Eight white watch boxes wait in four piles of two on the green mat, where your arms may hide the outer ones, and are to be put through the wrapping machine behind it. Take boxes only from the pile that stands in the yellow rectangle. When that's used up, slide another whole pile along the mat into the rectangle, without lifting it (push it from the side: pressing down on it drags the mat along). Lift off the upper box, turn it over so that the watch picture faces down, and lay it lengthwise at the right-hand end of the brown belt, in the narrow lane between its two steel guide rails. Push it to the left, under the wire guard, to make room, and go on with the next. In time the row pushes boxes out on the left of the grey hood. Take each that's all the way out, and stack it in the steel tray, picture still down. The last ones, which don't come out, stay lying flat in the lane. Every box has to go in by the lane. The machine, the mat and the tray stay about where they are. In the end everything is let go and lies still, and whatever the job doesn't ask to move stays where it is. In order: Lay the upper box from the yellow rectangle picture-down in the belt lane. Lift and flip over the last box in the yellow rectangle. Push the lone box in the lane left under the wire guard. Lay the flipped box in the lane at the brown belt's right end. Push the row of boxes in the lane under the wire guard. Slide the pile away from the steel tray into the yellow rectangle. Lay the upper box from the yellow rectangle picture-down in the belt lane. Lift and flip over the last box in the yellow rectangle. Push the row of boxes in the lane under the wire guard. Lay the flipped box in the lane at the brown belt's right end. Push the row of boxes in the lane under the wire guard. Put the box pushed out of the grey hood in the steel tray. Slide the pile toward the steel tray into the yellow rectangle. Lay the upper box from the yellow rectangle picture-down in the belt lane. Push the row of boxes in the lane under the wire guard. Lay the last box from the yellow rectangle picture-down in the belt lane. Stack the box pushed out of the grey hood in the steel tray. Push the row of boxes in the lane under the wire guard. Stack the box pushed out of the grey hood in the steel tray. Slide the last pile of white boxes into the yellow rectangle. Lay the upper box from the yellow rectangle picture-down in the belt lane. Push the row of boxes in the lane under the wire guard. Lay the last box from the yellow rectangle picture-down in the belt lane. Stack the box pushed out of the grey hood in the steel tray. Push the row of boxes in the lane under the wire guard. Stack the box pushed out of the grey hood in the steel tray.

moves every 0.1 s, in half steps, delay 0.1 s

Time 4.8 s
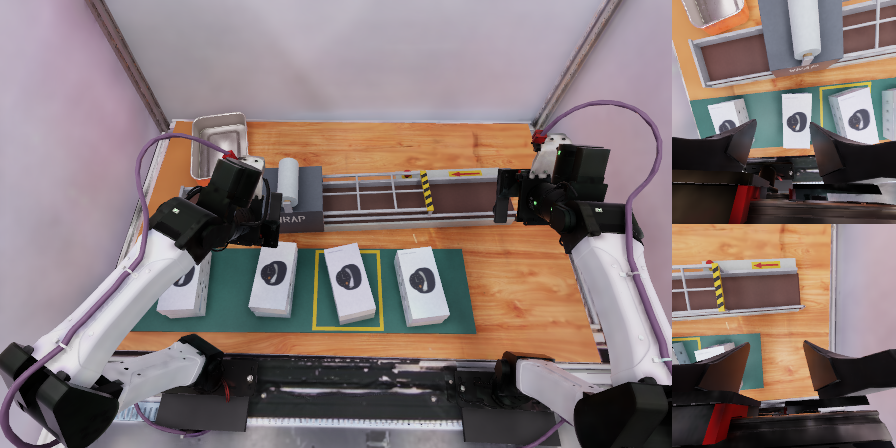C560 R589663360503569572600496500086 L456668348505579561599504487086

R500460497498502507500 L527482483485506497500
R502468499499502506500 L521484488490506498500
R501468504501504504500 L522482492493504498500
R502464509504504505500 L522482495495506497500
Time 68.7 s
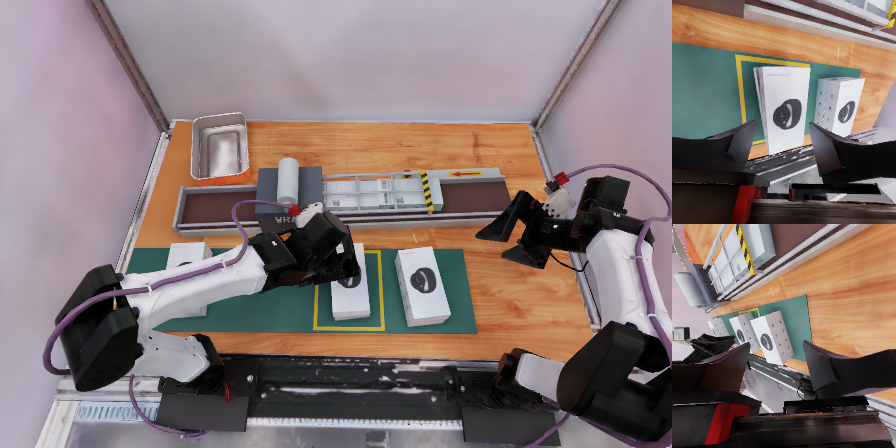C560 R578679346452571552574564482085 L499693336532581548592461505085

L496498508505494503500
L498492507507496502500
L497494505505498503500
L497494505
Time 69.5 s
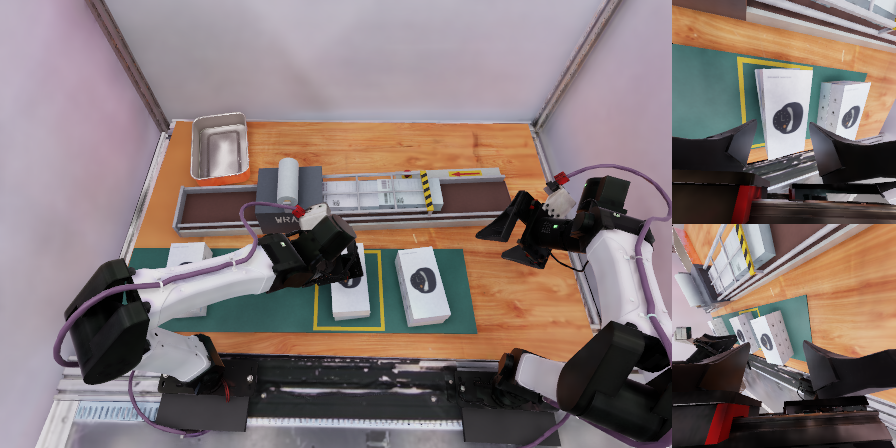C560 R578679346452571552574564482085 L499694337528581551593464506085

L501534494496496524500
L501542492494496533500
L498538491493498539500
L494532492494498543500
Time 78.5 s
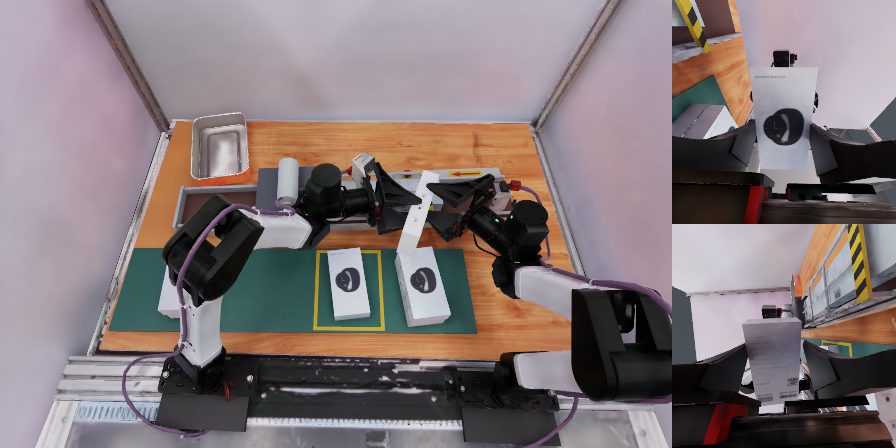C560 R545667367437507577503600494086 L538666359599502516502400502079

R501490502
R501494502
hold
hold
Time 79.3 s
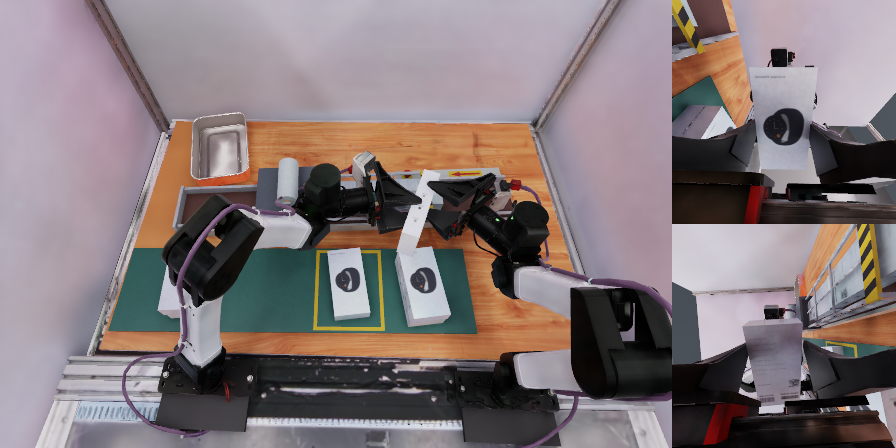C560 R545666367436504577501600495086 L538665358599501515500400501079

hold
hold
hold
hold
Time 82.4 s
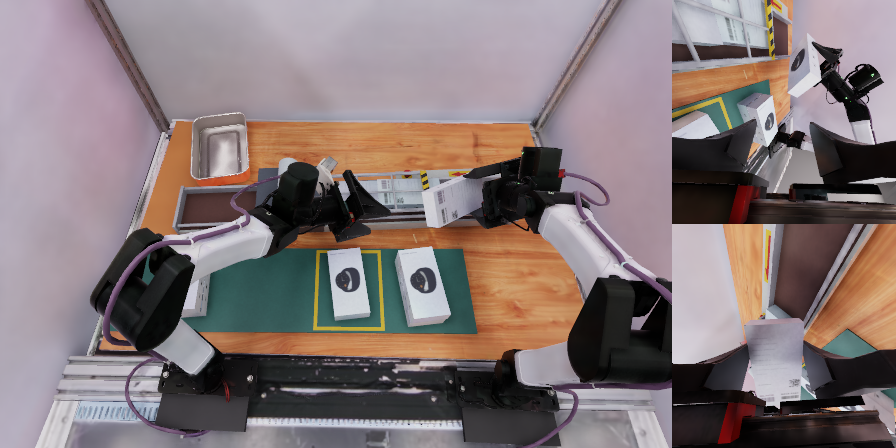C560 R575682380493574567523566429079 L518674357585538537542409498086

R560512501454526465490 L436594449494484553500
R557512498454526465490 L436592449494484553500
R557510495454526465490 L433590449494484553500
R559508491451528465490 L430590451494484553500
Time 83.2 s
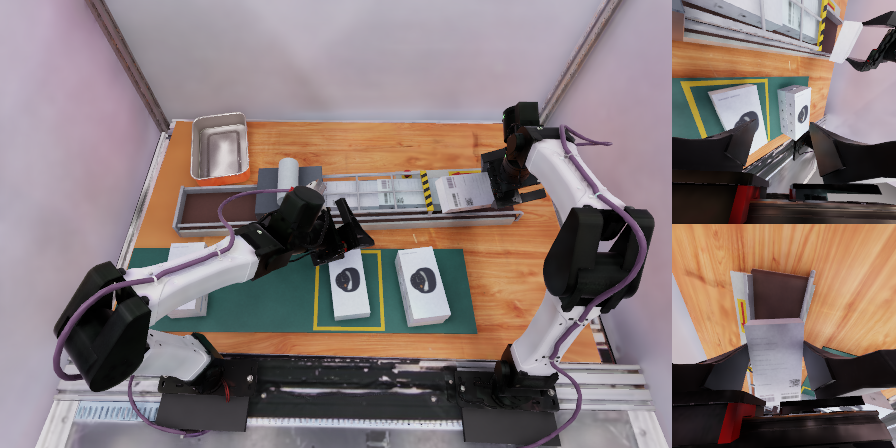C560 R590689388529591530518525405079 L507684346562563547571430501086

R550508495459524469490 L428578455498484548500
R542506492465520472490 L435572460497486544500
R534502485471516477490 L440566466497488538500
R528492480476512480490 L447560473495490532500
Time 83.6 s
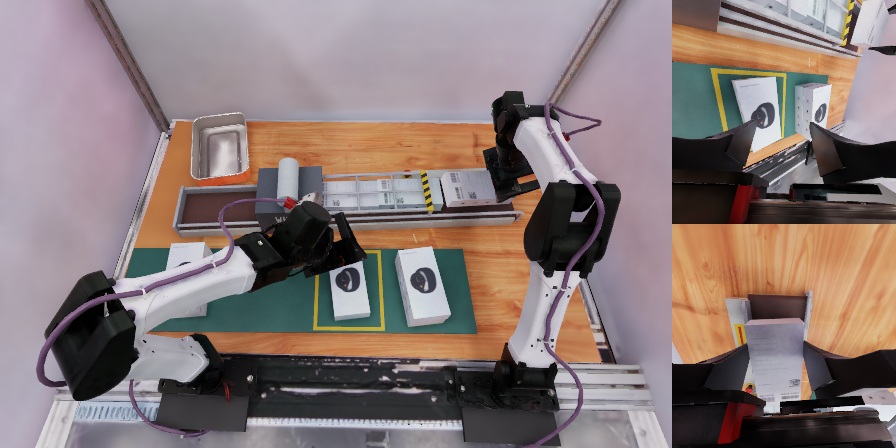C560 R596694393541590512510509401079 L502688341549570551581441503086

R521486481482510484490 L451556475494492528500
R517484483486508486490 L458550477493494523500
R516486487490506488490 L463548476494494521500
R514488489490504488490 L466546474495496519500
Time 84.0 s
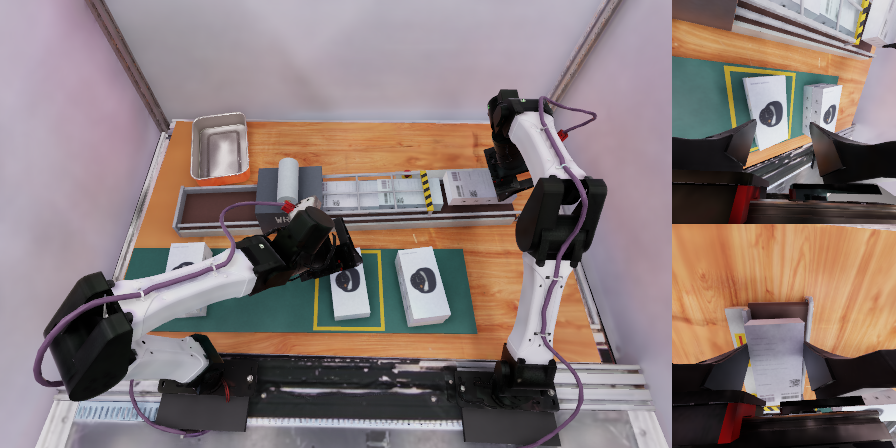C560 R598695395545589506506504400079 L500690340544573552584447504086

R515488490490504488490 L467544475494496518500
R516488495490504488490 L466544474494496518500
R514484489491504489490 L467544478494494518500
R512482483491502489490 L467544478494494518500
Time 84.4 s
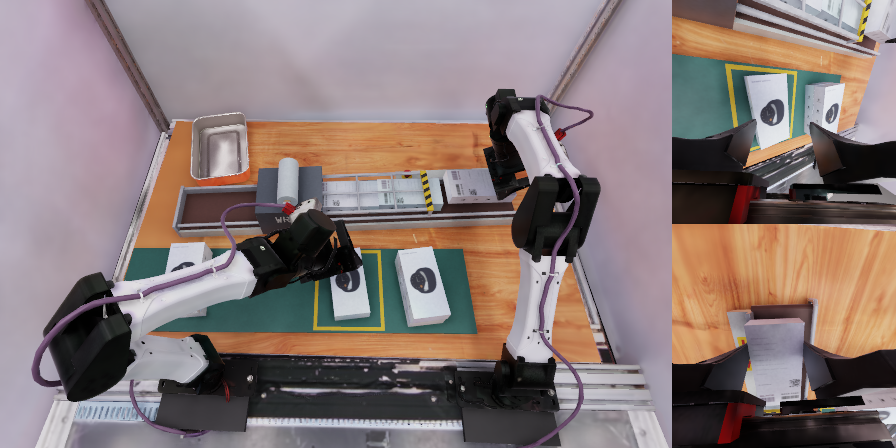C560 R598697397546589505505503400079 L500690339543573553585448503086

R511480476492502491490 L468544480493494516500
R511478478492502491490 L468542482493494513500
R511478478492502491490 L468542482493494513500
R511476478492502491490 L468542482493494513500
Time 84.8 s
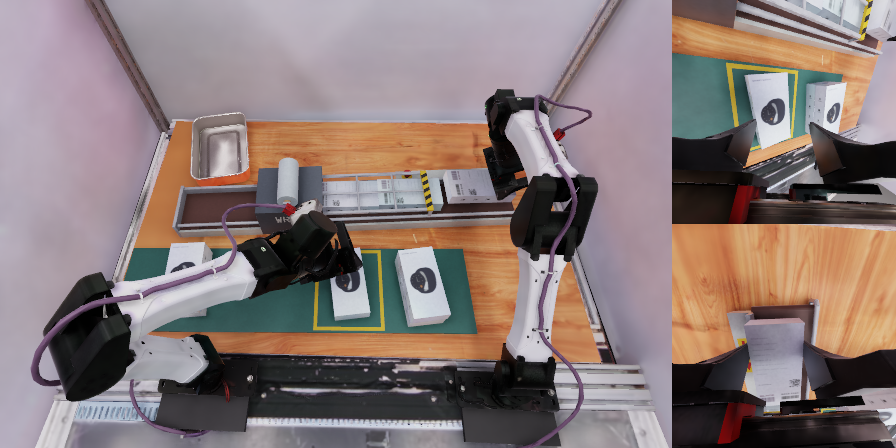C560 R599697397547588504505502400079 L499691338542574553586449503086

R509478480494502492490 L472536484494496512500
R506482485495500494490 L482522491496496508500
R501488489 L492508496
R499490496
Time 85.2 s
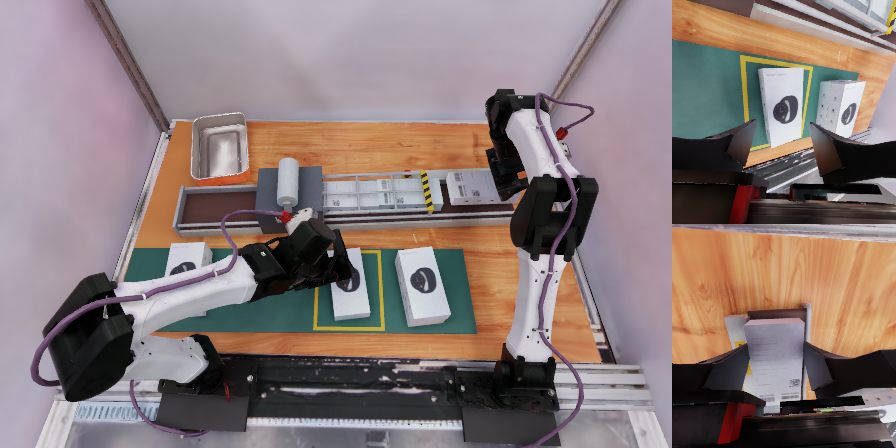C560 R600696395550587501504499400079 L496696336537578552589454506086

R497492500
R498496501
hold
hold
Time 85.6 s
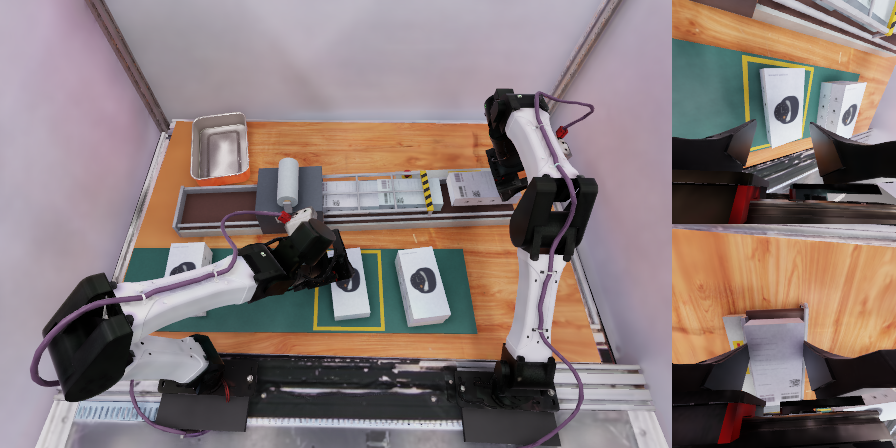C560 R600695394550586500504498400079 L495696336536578552589454507086

R499506506503500503490 L504510505499494506500
R499514508507500505490 L506520508500486510500
R499528508505500506490 L515538506498490517500
R497542505503500507490 L523550507496494521500
R497540503503500507490 L523532512498496514500
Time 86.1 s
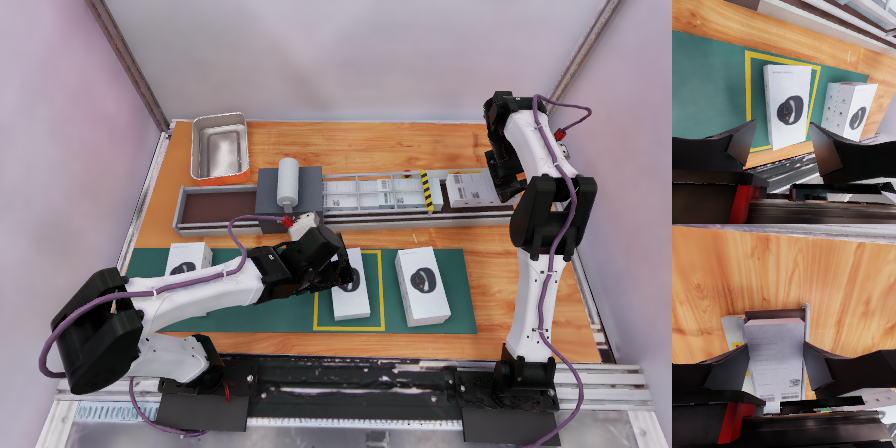C560 R600697394550586500504498400079 L496700335530580552591460510086

R496538501502498506490 L520506515502496506500
R496528498501498507490 L514488517504496499500
R496514498502498509490 L514484517505496496500
R496502501503500507514 L515484516
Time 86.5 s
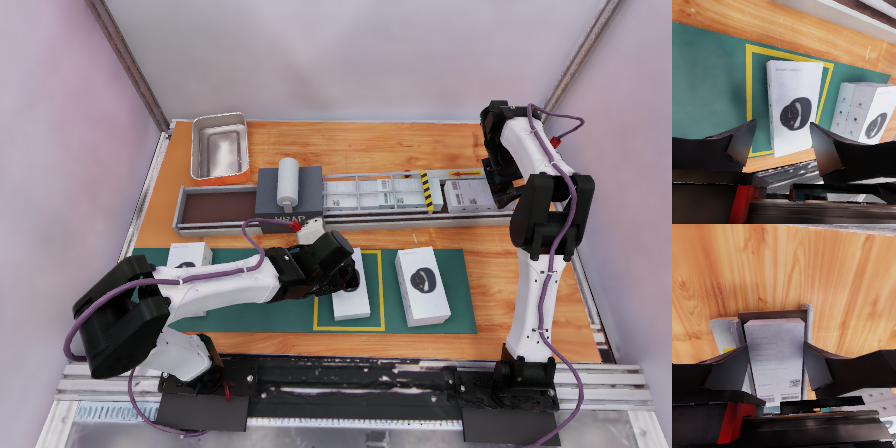C560 R600702393550586499504497400079 L497705335525583551593465511086

R497496503503500507507 L514486514
R498502501499494521506 L513488513
R506506498495490535500 L506496508
R524504498495490551500 L504514505501498507500
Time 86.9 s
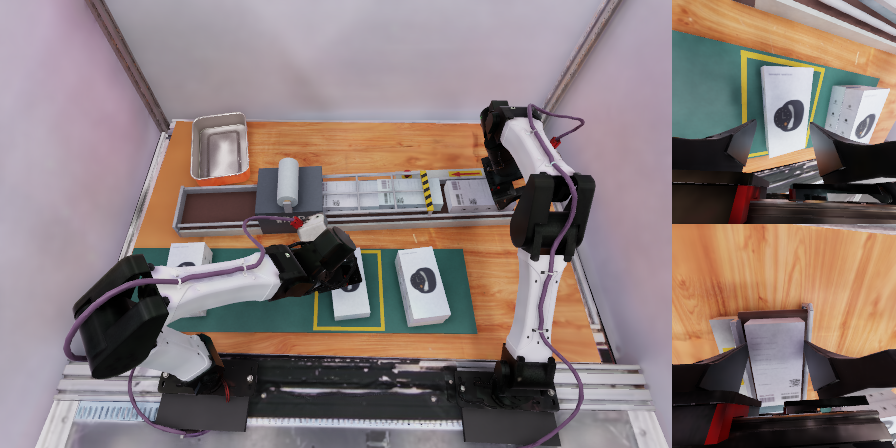C560 R600703393548587499505497400085 L498702337526581552592463511086

R546500499495494561500 L505524503500498513500
R555502502496496559500 L508532501498498522500
R552518497495496558500 L509532495494498528500
R526546497493492549500 L506526495494498533500
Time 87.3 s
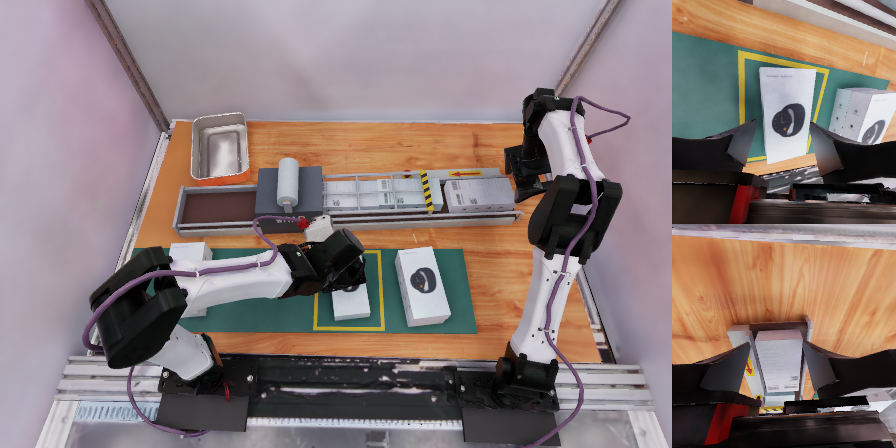C560 R611697396530595503503502400085 L500706337521583552594469512086

R504562499493492542500 L499522493495498538500
R483560498495492535460 L489520493494498543500
R476552499497494531460 L484520493494500546500
R468530502500498526461 L483516495495500542500
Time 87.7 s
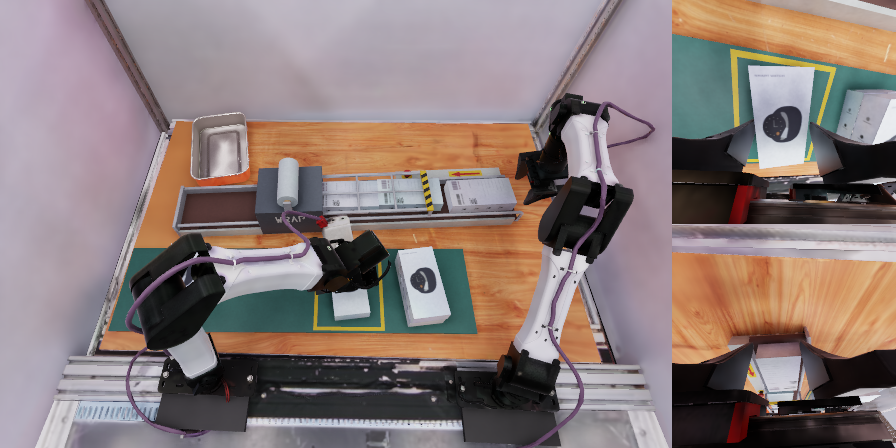C560 R615702395516599501503501400061 L503708337506586550598486512086

R464518503501500520489 L483514498496502537500
R456518502499500518493 L473508496498502522481
R452518500499502518500 L467504494499502511481
R442520498499500518500 L467502494501502504486
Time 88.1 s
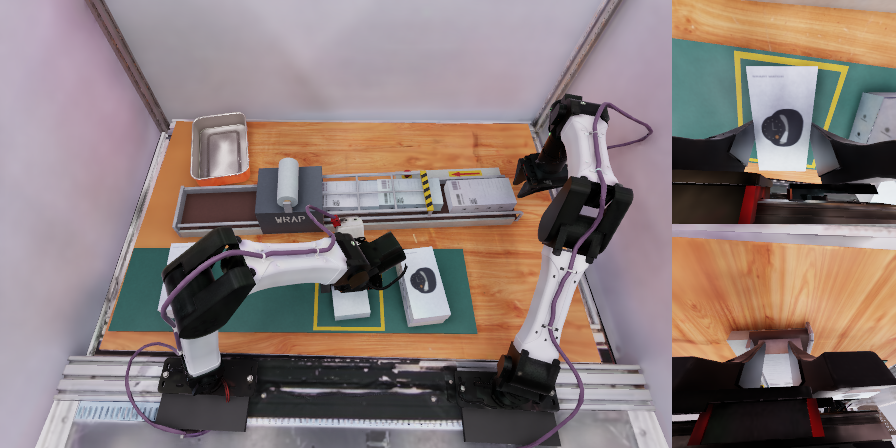C560 R613702396512599502503502400037 L503710338494587548599501511080

R435516499499500518500 L465502492500502503489
R429506501502500519500 L468494490497502503489
R424498505505502519500 L472486484494502502489
R410496503504502520500 L480468485495504497490
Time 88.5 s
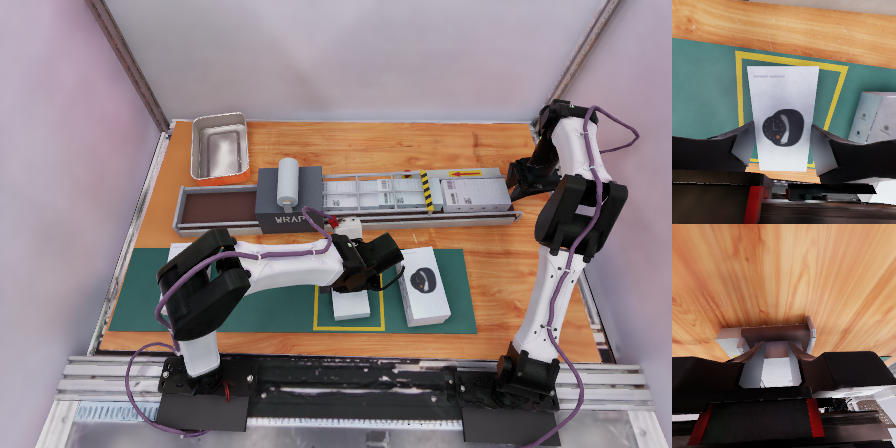C560 R608705395509600500503499400037 L502710337495587549599499511079

R402496502505502522500 L487450487496506488490
R386498502503502523500 L502436493497508474490
R371498499502502524500 L512430498496510467490
R362498498502502522500 L524436504495514458490
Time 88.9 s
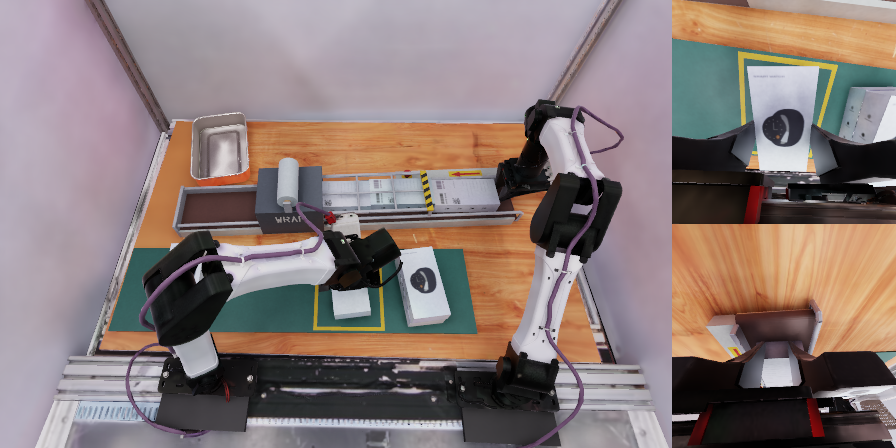C560 R600705395509600500502500400036 L503704337502587549599493510079

R363498495502502522500 L538444508494518451490
R363500490499502521500 L548448512494522445490
R366500487496502521500 L558444515494524441490
R369498490498502520500 L565438517495524437490
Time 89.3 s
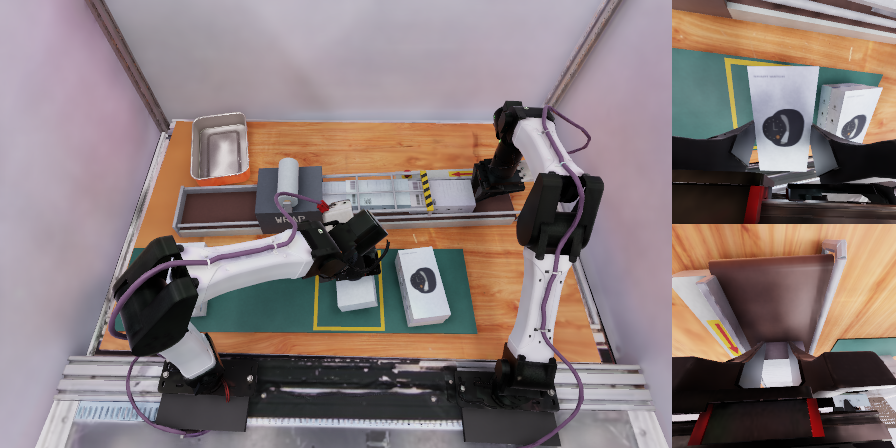C560 R585705394508600500502500400036 L507696339521586547596473507079

R367500491497502518500 L570432520494524433490
R379498490497502518500 L569428519496524431490
R392498487497500518500 L570422520498526430490
R419500488495500519500 L568416517499526429490
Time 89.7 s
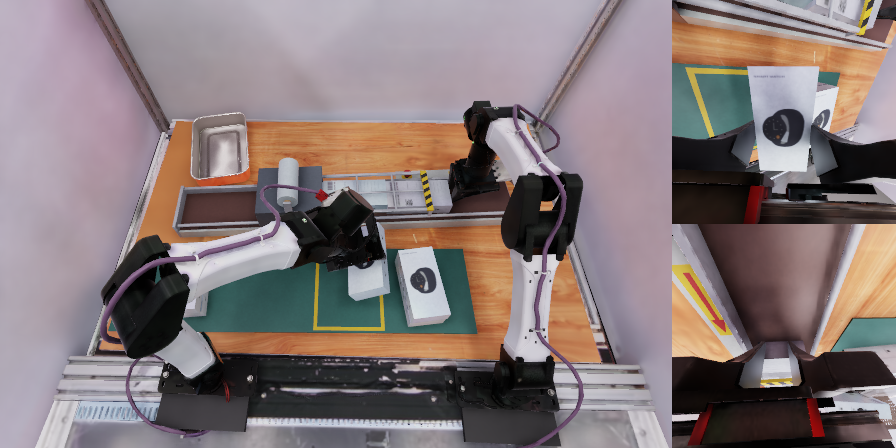C560 R570705394508600501503500400036 L514691344544580541586450505079

R440500489497498518500 L567412516502528426490
R465498498503496516500 L565408514501528425490
R479494506508494514500 L563406514503528423490
R497482515522494511500 L560404514503530423490
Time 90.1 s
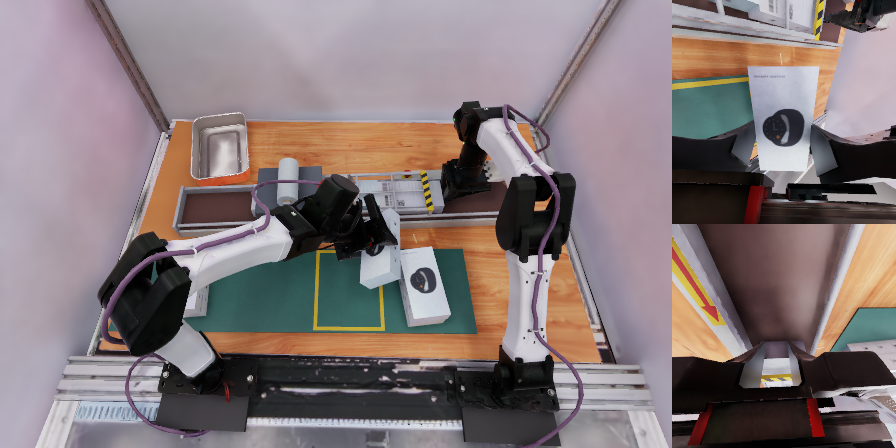C560 R567705394508600501503501400036 L521683348566565536570428501079

R514470520532494508500 L558410512501530425490
R529450523545494505500 L553420511498530427490
R535430528557494503500 L548422508499528429490
R536424520559488504540 L543422506500528430490
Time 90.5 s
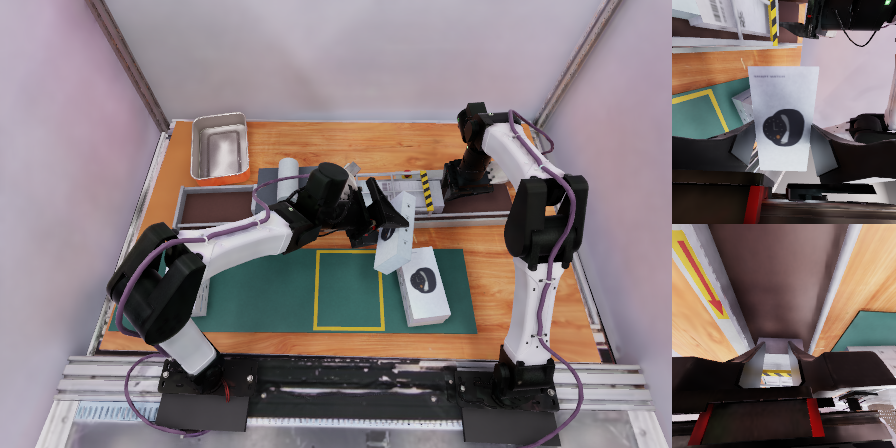C560 R568702393507599512505512401036 L529676353584544530547411499079

R530424512561482505540 L539418507500526430490
R512432498558470508539 L536422507500524433490
R497438487554462510511 L532426508500524436490
R484440477553454514507 L525438506501520448490
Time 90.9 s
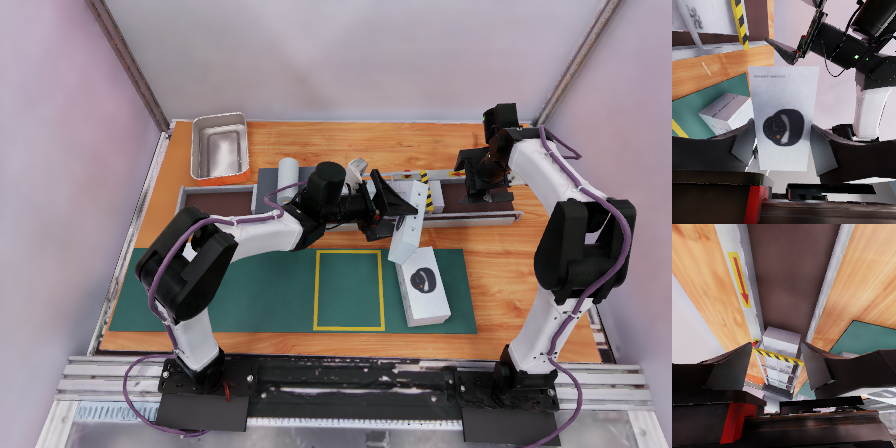C560 R573690390505593537510536407082 L535673357594523524523403504079

R477438475551450515500 L519444505505518455490
R473436470551448515500 L508438501511516466490
R471436467553448514500 L503432497516514472490
R471438461553446514500 L495434494518512478490
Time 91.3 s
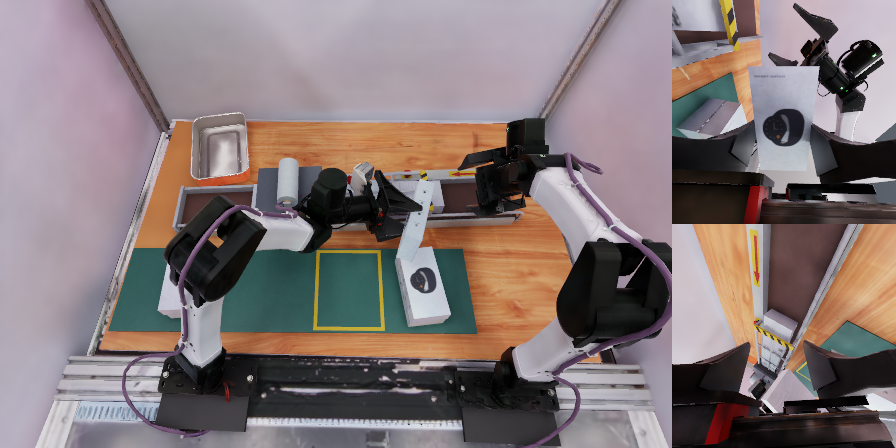C560 R572682383493584555523555419085 L539674359597512520510401510079

R472438459553444514500 L494440492518510481490
R470436457553444514500 L494448492516510485490
R469438455553442514500 L494452492514508486490
R467438450553442514500 L495458494514508489490
